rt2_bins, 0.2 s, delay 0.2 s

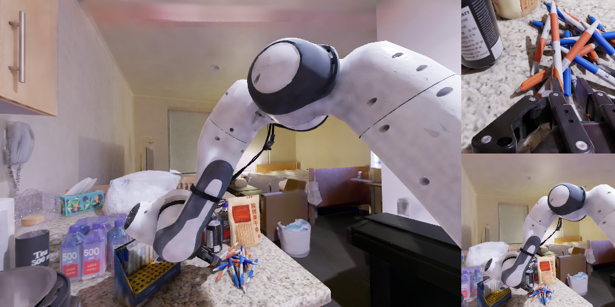R 591 -70 47, -5 -77 -64, -100 5 2, 23. Camera 113 326 417, 70 -71 1, -71 -70 -2

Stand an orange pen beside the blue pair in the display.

0 128 128 127 128 128 128 187
